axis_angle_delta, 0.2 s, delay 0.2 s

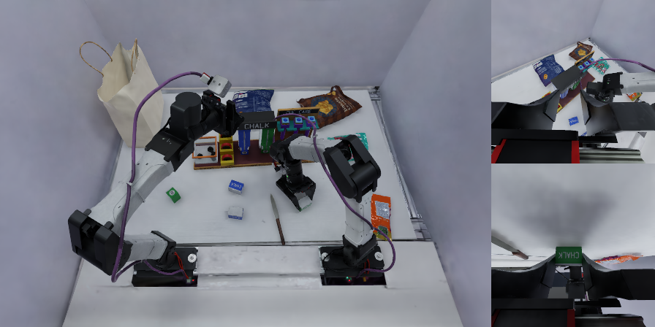R 194 -167 22, -30 -20 -93, 50 -86 2, 50. L 347 71 333, 73 -64 -25, -62 -77 15, 43. Camera -171 40 954, 49 0 -87, -1 -100 0

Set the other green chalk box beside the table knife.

right position: -1.0 0.2 0.0; rotation: 0.17 0.98 -0.01 2.1; gripper: 3.6
left position: 0.0 0.0 0.0
